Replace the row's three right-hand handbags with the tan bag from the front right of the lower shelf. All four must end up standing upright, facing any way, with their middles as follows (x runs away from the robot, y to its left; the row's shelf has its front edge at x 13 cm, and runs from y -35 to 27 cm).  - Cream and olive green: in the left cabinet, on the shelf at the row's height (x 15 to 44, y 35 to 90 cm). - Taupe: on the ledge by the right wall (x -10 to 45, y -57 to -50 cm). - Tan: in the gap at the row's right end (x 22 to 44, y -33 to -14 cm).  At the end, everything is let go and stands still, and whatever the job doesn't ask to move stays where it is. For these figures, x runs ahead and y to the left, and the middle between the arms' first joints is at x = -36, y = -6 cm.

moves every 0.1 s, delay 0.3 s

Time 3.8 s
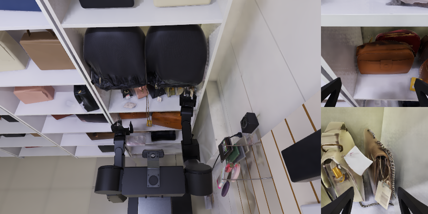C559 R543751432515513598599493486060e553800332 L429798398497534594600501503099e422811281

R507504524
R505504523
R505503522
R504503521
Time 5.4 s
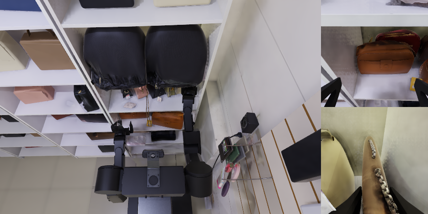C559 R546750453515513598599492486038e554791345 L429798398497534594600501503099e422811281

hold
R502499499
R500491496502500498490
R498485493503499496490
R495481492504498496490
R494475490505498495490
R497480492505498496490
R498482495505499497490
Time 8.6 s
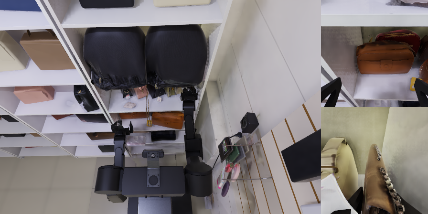C559 R544744436511507599599487490035e557796337 L429798398497534594600501503099e422811281

R493508463
R492508463501499500490
R492507464
R494508464501500500490
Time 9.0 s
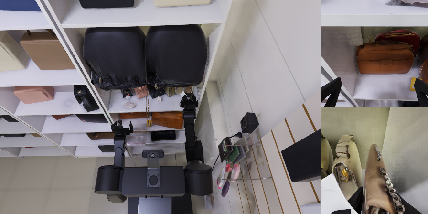C559 R542744423508504600599486492035e559801328 L429798398497534594600501503099e422811281

R494508463501501501490
R494509464501501501490
R493510464501501501490
R492510463501501502490
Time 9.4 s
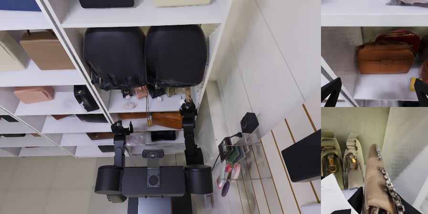C559 R540744409508501600599485492035e559805318 L429798398497534594600501503099e422811281

R491510464501501502490
R492510464501502502490
R492511463500501502490
R492510464500501502490
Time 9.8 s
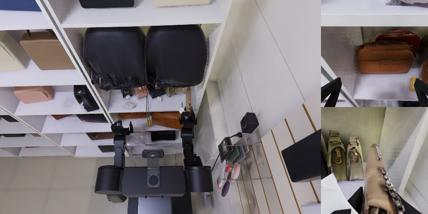C559 R539746395511497599598484488035e557809306 L429798398497534594600501503099e422811281

R494510464501502502490
R494511463500502502490e493501453
R495512465499502502490e497498454
R506518475498503502490
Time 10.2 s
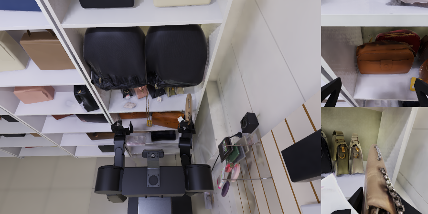C559 R537747381515493599597484484035e554811291 L429798398497534594600501503099e422811281

R520526483496507502490
R522527489495507501490
R526529495494508500490
R529533500493509501490
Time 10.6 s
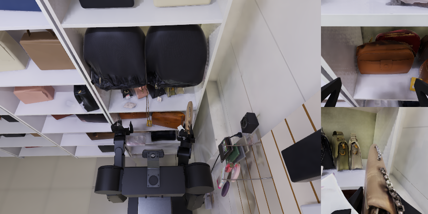C559 R538750370520491598597487479035e553811276 L429798398497534594600501503099e422811281

R529535502492508501490e516493483
R529535503492508500490e517493485
R530535504493508499490
R527532503493508500490
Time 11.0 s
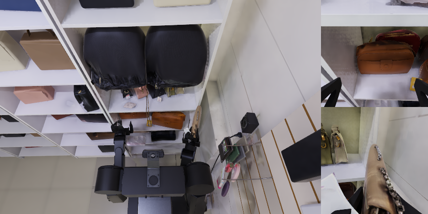C559 R549757367531494595594489468035e556809267 L429798398497534594600501503099e422811281

R526532507493506500490
R528531511494506501490
R531530518493507499490
R529524524495505500490
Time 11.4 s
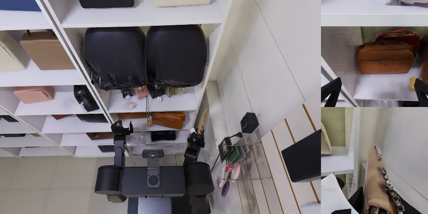C559 R559765369540498592591488460035e561807265 L429798398497534594600501503099e422811281

R526518529497504500490
R526517529497504499490
R524519531497503500490
R525518531497503500490
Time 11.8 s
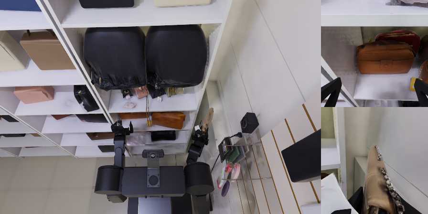C559 R568772377545502589589487456035e565807270 L429798398497534594600501503099e422811281

R526518530497503500490
R526517530497503500490
R526517530497501500490
R527516531497499500490
